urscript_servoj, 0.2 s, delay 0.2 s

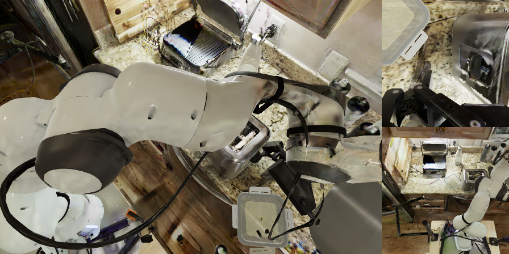R joints -22 31 -23 -86 28 98 -48, 530 -344 198, -2 37 -93, 6 93 37, 88. Camera 196 -345 872, 32 35 -88, 73 -68 0
servoj([-0.3805, 0.5378, -0.3930, -1.4988, 0.4838, 1.7107, -0.8387])
rq_move(0)

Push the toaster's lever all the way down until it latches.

servoj([-0.4186, 0.6537, -0.3465, -1.4693, 0.5516, 1.7773, -0.9162])
rq_move(1)
